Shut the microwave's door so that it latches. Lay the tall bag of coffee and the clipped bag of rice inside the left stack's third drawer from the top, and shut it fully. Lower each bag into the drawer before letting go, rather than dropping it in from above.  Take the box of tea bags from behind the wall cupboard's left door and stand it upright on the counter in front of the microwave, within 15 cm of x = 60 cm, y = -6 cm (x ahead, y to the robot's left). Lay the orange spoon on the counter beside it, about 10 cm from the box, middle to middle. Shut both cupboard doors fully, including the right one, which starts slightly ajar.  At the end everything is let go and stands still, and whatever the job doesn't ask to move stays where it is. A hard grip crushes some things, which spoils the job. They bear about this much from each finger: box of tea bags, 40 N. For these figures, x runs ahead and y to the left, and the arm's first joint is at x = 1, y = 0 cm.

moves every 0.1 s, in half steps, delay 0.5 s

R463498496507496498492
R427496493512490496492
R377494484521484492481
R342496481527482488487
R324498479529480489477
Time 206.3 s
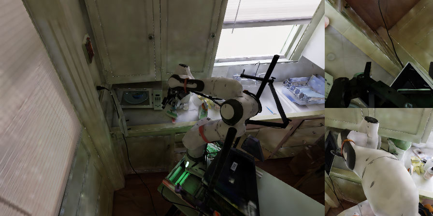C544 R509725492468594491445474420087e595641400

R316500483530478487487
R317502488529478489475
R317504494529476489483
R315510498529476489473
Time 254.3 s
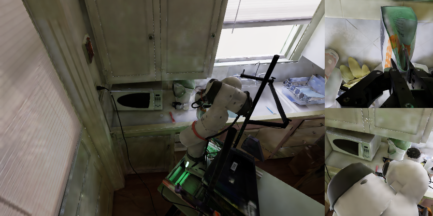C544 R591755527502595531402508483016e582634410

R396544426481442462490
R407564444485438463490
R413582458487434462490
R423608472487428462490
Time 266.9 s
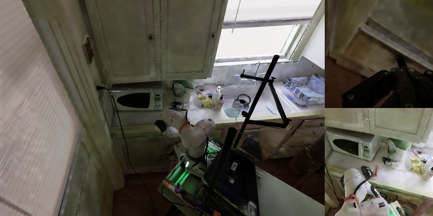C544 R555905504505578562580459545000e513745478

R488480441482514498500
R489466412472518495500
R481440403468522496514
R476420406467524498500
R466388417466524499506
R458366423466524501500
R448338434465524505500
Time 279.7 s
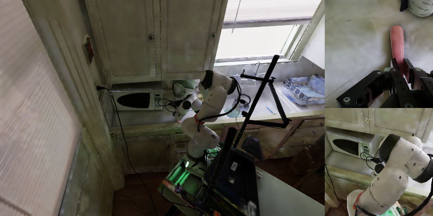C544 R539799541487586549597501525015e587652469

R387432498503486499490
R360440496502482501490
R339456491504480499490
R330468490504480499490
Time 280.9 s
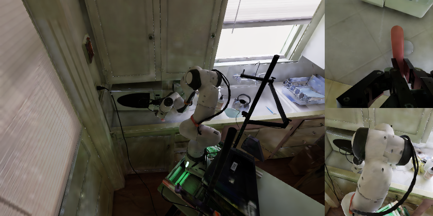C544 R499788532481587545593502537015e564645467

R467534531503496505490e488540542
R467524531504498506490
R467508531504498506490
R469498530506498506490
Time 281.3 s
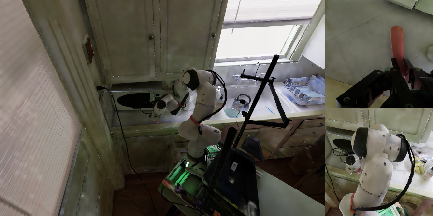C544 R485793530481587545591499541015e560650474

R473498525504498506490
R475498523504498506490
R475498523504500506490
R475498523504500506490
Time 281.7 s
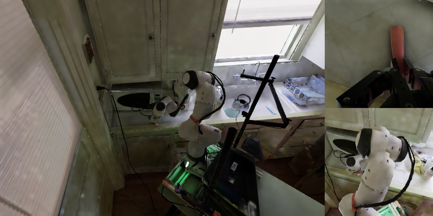C544 R484799530481588544591499541015e560655479

R476496522504500508490
R482496515503500505490
R491496510
R497496503
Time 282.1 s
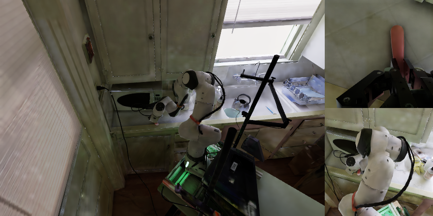C544 R484799531481588544591499541015e560655479

hold
R503498497
R503498497
R501498496
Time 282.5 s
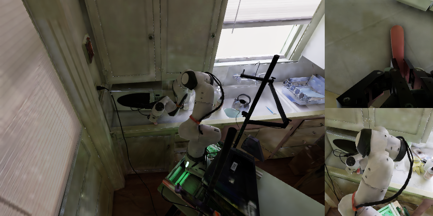C544 R481799534479586546591500542015e559656480

R501498496
R501498496
R501498496
R503498497
R503498497
R503498499
R503498499
R503498499
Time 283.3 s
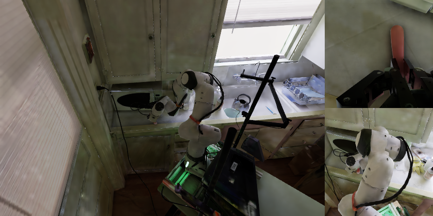C544 R480799534479586546591501541015e558657481

R503498499
R503498499
R503498499
R503498499500500500519
R503498499500500500519
R503496499500500500519
R504496499500500500512
R504496499
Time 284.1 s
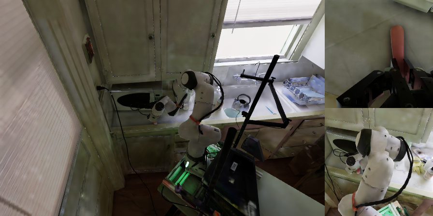C544 R480799534478586546591501541015e558657481

R502496501
hold
hold
hold
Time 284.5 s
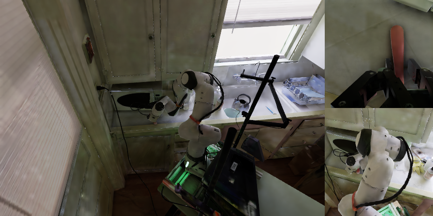C544 R480799534478586546591501542031e558657481

hold
hold
hold
hold
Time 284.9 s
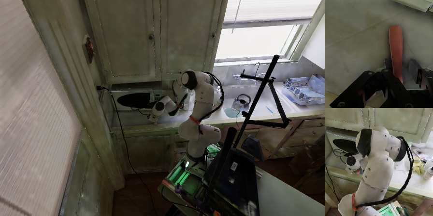C544 R481799534478586546591501541034e559656480

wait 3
R499468496
R499436491
R500394494508504501500
R503364497515508499500
R504336501525514500505
R505318504531520502505
R506308506539526509507
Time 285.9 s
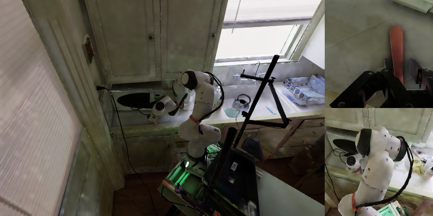C544 R480798533477586545591502542034e558655479

R510302509544530513500
R513300511547530518505
R517298512547530524500
R522296509543528529505
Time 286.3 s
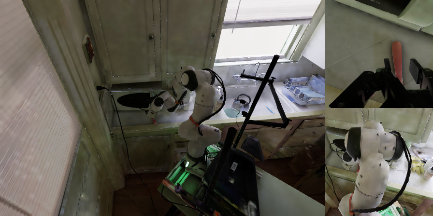C544 R477780534476583551592502539038e555645466

R524294504541526535500e483498303
R528294499533522540505e508508324
R528294492527518545500
R532300487518514548505
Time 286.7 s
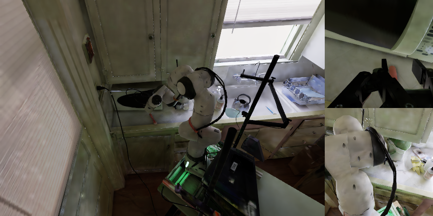C544 R475754535478570568596503529045e547634439

R537306485513512551500
R539310483507510555505
R537312483503508560500
R533314488499506565505
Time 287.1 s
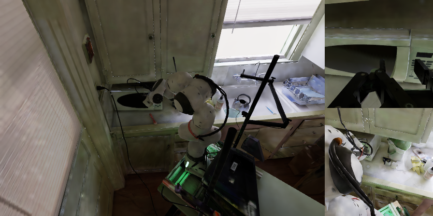C544 R477726536476553582597515519051e543632412

R529314495498506569500
R525316506496506575506
R520318517496508581500e604498516
R507320530496512587500e604494535
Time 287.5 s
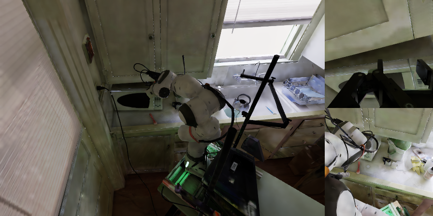C544 R482697534469541586591539514056e550635395

R499324542496516589500
R491332558494522587500
R485336571492524582500
R484362581490522568500
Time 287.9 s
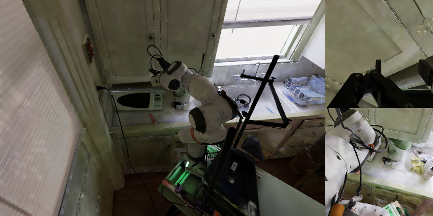C544 R488669531460528587572568511063e562637388

R482386593488520555500e481470578
R477422606487514538500e471466594
R472446615487510527500
R469472618489508515500
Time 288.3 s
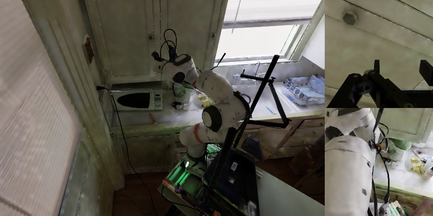C544 R488642532457510590535593507064e575637390

R469488620491506508500
R466500615496506501500
R463506612496504499500
R467510599
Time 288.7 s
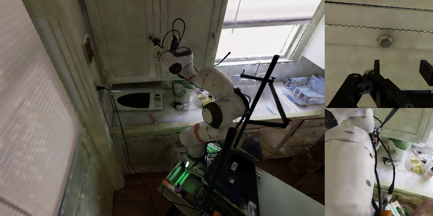C544 R487623538461501592506600501064e574636394

R471510587
R477510568
R482510553
R487510544
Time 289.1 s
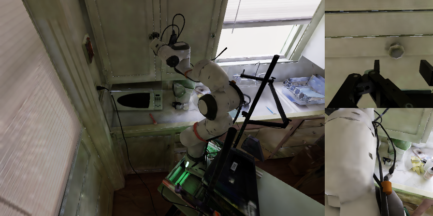C544 R485619548462502593500600498064e571633403

R489512539
R492512537499502496460
R492514537499502496460
R491514535499502496460
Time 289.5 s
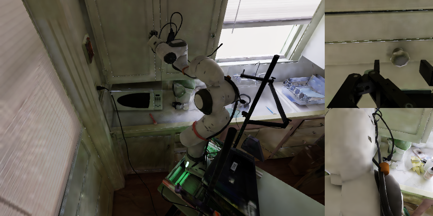C544 R482619556463503593499600497064e567631410

R491512528499502496460
R492506516501502498460
R498500506501502498466
R500500500500500500500
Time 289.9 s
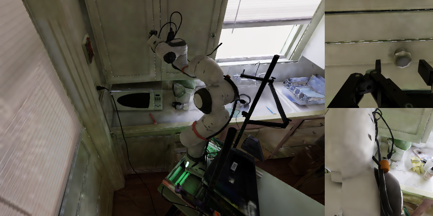C544 R481619557463502593499600497056e567631411

hold
R500500500500500500514
hold
R499500489500502500466
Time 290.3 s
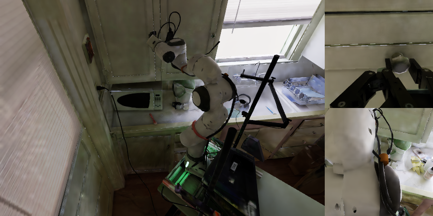C544 R480620560463503593500600497033e565630414

R499500478500504500461
R501502452500510500460
R503502427500516500466
R500502391501522498466
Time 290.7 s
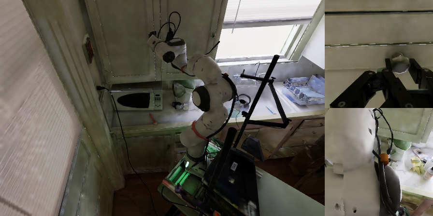C544 R480620560463503593500600497036e565630414

R496504360501524498466
R486504337501522498490
R478504324501520498490
R467502320499518497490
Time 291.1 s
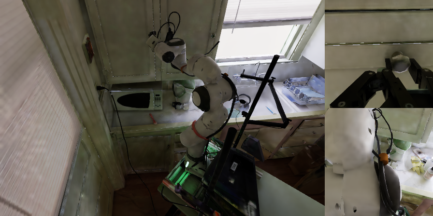C544 R480620560463503593500600497033e565630414

R459502320499516496490
R448502327499514496490
R441502335500512494490
R433502345500510494490
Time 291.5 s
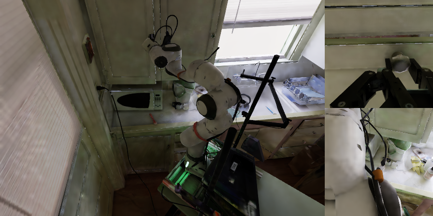C544 R480620548477503597499600497033e569633403

R428502354501508492490
R423502365501506492490
R419500374501506492490
R416500386499506491490
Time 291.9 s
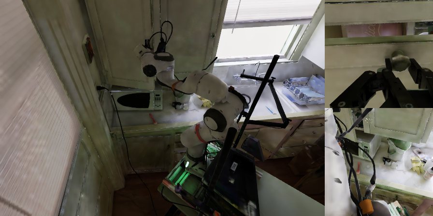C544 R476620526488503599498600496033e574637391

R413500395498506493490
R411500405497506495490
R409500411497504495490
R405500418497504495490
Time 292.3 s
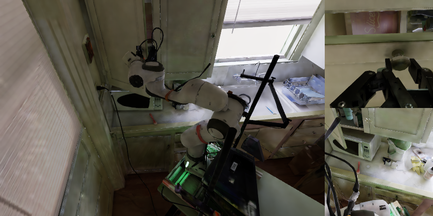C544 R466620505494502600498600498033e574639386

R401500423496502494490
R397498428495498496490
R394498433495496496490
R389498440497492497490
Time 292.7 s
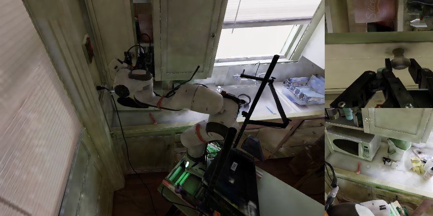C544 R453621489494501600499600499033e569638386

R386498443497490497490
R397498453499490497490
R409496462499492497490
R442496477
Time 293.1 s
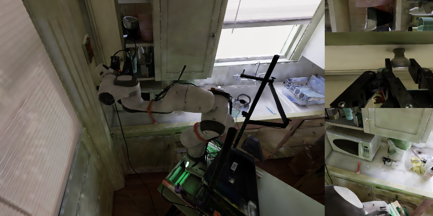C544 R440621478492501600499600499033e561636389

R470496488
R491496495
R503496499
R506496500
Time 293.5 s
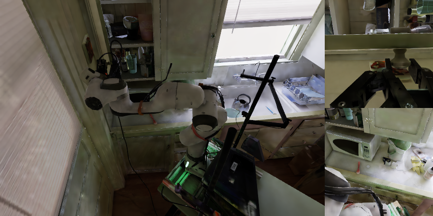C544 R421621468485502599499600498033e551634396

R508496501
R508496501
R508496501
R508496501
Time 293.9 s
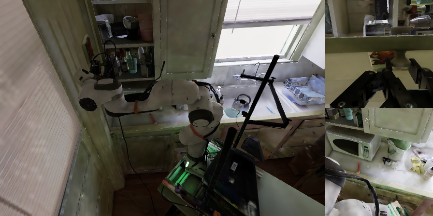C544 R415621466482503598499600496033e546634401

R508496501
R508496501
R506496500
R504496499
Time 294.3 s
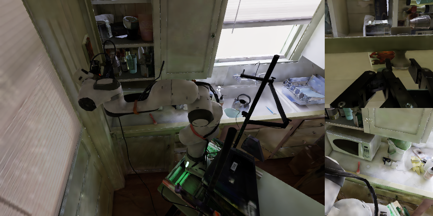C544 R415621466483504598499600496033e545634401

R504496499
R503496499
R503496499
R503496499
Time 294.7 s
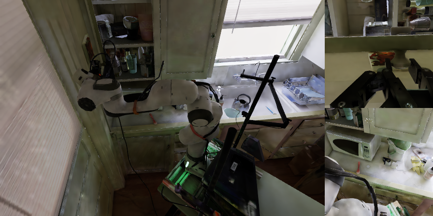C544 R415621466484504599499600496033e545634401

R503496499501498498526
R503496499501498498526
R503496499500498500526
R497502495499498504519
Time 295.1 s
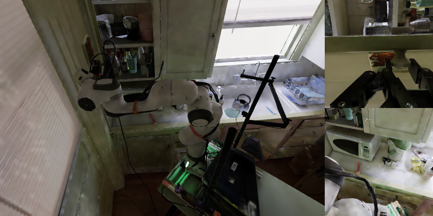C544 R416621466484504599500600496033e545634401

R492512493498496506511
R487520494496496505500
R488522498494496504500
R491522501494498504500
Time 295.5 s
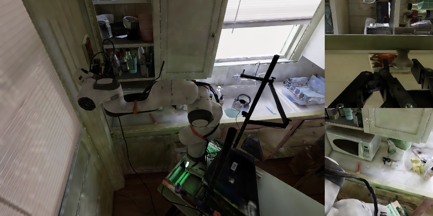C544 R417620466485503599503600498044e545634400

R494522504
R494520504
R497514503
R497508503
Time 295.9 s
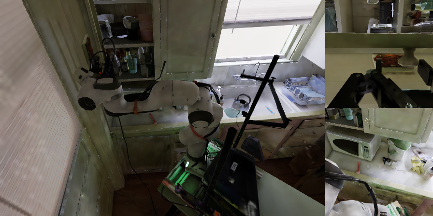C544 R417618465485501599502600499060e546634399

R497504501
hold
hold
hold
